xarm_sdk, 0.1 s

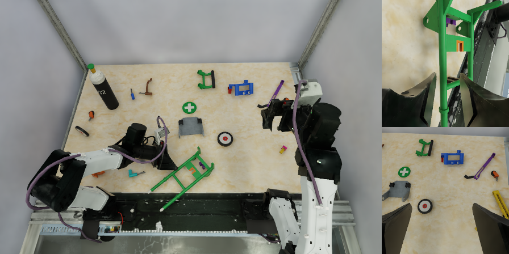R 249 -292 328, 93 18 -32, 15 -98 -11, 88. L 167 58 64, 2 -90 -44, -58 -37 73, 35. Camera -158 -46 946, 49 4 -87, 1 -100 -4
right.set_servo_cartesian([248.6, -292.4, 328.3, -161.7, -70.4, -8.6])
right.set_gripper_position(850)
left.set_servo_cartesian([166.6, 57.8, 63.7, 121.1, -31.8, -16.1])
left.set_gripper_position(337)

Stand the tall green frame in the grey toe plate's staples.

right.set_servo_cartesian([248.8, -292.7, 328.4, -161.7, -70.5, -8.6])
left.set_servo_cartesian([173.7, 41.7, 50.7, 122.5, -32.8, -14.9])
left.set_gripper_position(330)
